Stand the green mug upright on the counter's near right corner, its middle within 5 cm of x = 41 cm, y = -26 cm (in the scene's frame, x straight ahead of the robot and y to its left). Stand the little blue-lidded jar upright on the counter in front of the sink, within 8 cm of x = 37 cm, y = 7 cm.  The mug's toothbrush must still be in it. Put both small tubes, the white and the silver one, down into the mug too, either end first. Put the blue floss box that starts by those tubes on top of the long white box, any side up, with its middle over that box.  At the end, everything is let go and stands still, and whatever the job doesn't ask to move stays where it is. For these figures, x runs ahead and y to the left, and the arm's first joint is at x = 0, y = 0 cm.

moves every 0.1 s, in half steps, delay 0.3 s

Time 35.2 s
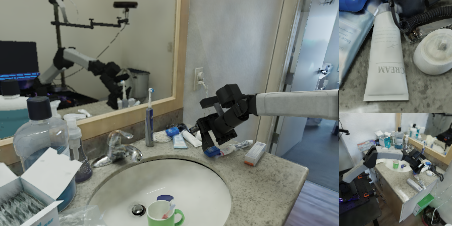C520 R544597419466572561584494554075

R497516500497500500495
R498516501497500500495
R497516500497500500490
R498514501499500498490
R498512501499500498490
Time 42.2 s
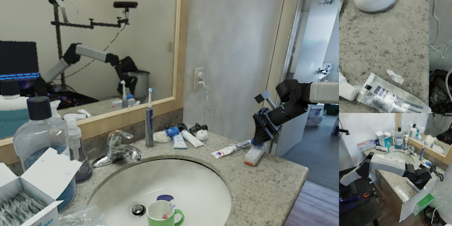C520 R587592424444571542561501579052

R500498500500500500518
R500498500500500500512
hold
hold
hold
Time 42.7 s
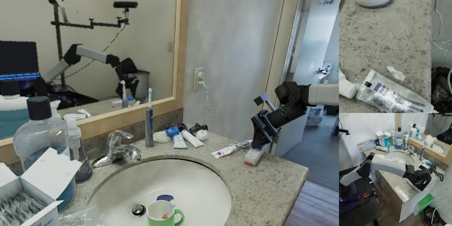C520 R587593424444572542561501579068

hold
R499470516511500502500
R496440530521500502500
R498398531530500504500
R496356530538500505500
R498318521543500506500
R496284515549500507500
R473304500543496506495
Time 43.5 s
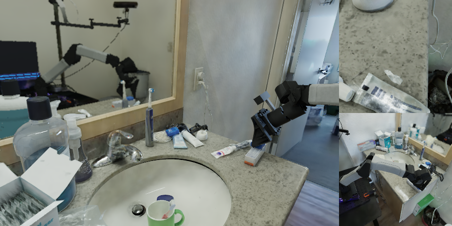C520 R587591425444570544561499579068

R450348481532492504495
R417430463513488501490
R391494447496484498490
R382532434486484498490
R389540429484486494490
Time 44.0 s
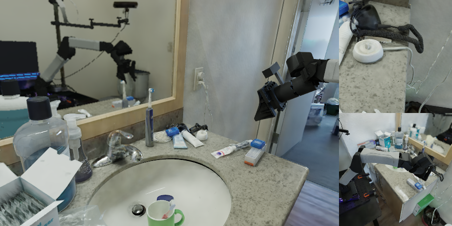C520 R581563426441558556559484579060

R400542429484490494490
R409536430485490493493
R412538425485490493500
R413538422485490493495
R417542414484490492506
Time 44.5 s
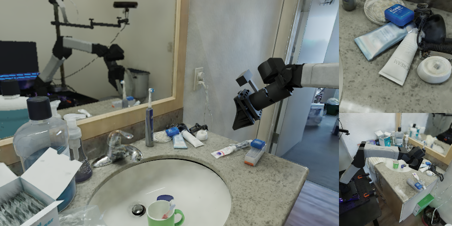C520 R557574412436566540546492588039

R418542411486490490500
R422542408486490488500
R426542406486490488500
R433542403488490486500
R440548398487490485500
